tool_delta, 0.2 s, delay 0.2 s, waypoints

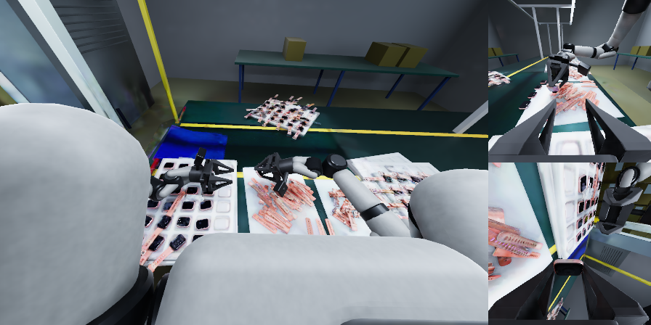R 76 449 397, -82 52 22, -53 -85 1, 43. L -33 421 349, 100 -1 -3, -3 0 -100, 49. Base. Camera 567, 3 71 70, 100 -4 0

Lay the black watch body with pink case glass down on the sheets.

R486490501515500497490 L500500490501498499501 B500500500
